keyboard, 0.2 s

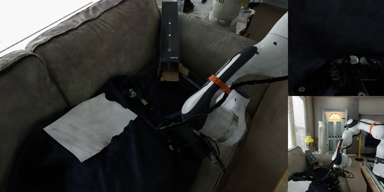R 107 777 438, -49 87 -5, -70 -36 62, 23. Camera 818, 0 74 67, 100 0 0

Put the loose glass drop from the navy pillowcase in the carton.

-
